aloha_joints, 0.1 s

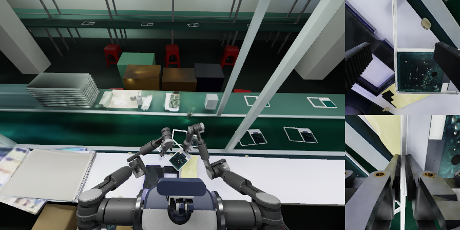R joints -52 107 73 -83 -3 124 157, 473 -89 110, 0 0 -100, -70 71 0, 6. L joints -131 -106 147 -96 -33 127 -121, 426 75 167, 0 0 -100, 71 -70 1, 74. Camera -67 32 1263, 63 1 -77, 2 -100 1
[-2.292, -1.854, 2.561, -1.671, -0.580, 2.221, -2.115, 0.99, -0.912, 1.868, 1.276, -1.447, -0.051, 2.159, 2.741, 0.08]

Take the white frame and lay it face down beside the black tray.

[-2.214, -1.796, 2.615, -1.691, -0.531, 2.143, -2.098, 1.00, -0.912, 1.868, 1.276, -1.447, -0.051, 2.159, 2.741, 0.00]
